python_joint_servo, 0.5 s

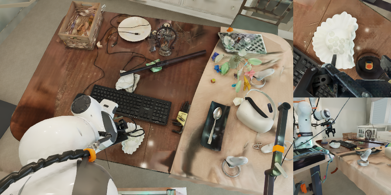R joints -6 -13 13 -171 -21 158 7, 310 17 140, 0 -18 -98, -34 93 -17, 80. Camera 34 -129 1065, 45 1 -89, 0 -100 0
arm.servo_j([-0.098, -0.222, 0.223, -2.982, -0.372, 2.752, 0.115])
arm.gripper.move(0.080)

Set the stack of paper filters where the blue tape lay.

arm.servo_j([-0.363, 0.071, 0.279, -2.889, -1.112, 2.943, 0.664])
arm.gripper.move(0.044)
